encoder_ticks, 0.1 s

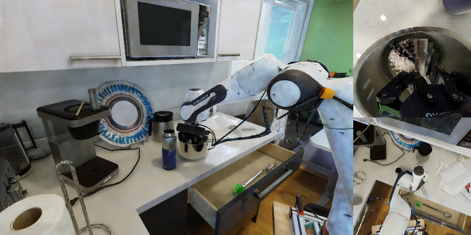R joints -8 25 -16 -103 11 132 48, 622 -257 38, 9 -2 -100, 98 19 8, 35. Camera 288 537 551, 43 -83 -36, -89 -46 0
1957,2333,1861,878,2175,3552,2597,35

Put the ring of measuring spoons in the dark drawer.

1955,2329,1864,868,2182,3559,2590,34
